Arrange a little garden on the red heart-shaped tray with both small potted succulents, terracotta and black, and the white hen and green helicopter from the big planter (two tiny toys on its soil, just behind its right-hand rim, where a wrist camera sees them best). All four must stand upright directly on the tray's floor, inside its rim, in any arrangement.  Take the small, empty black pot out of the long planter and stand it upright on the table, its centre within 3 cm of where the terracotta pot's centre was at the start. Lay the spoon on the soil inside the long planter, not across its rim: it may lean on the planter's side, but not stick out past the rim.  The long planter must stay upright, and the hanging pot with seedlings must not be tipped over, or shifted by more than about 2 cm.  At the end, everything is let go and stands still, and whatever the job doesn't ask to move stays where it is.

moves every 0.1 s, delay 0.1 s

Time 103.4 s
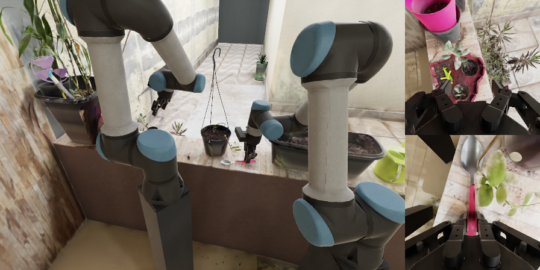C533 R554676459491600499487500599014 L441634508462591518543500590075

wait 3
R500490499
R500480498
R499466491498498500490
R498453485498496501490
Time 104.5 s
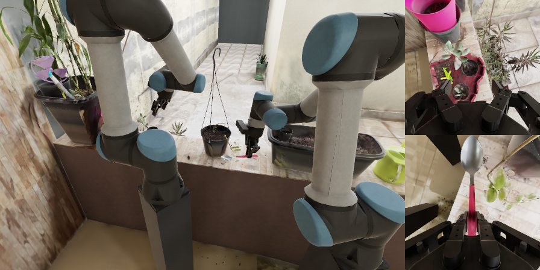C533 R555660454490599494482504598014 L441634508462591518543500590075

R516416511498497502490
R520417520498498502490
R524421531
R527424538499501502490
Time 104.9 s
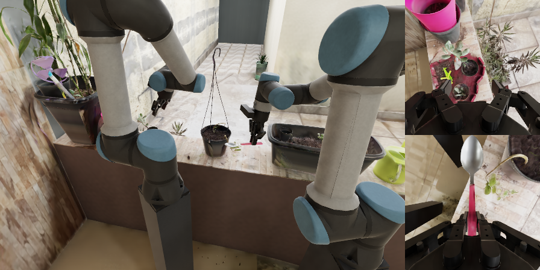C533 R559642457489599491479506598014 L441634508462591518543500590075

R521442531
R515459523
R509475513
R504485507
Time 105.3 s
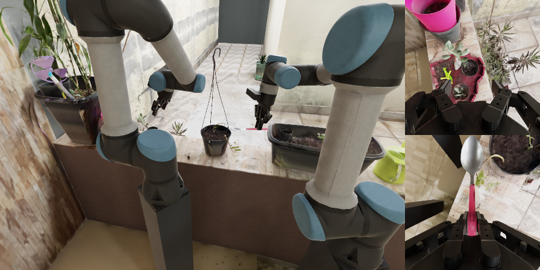C533 R563629464488599490480507598014 L441634508462591518543500590075

R502491504
R500493502
R500495502
R500497501
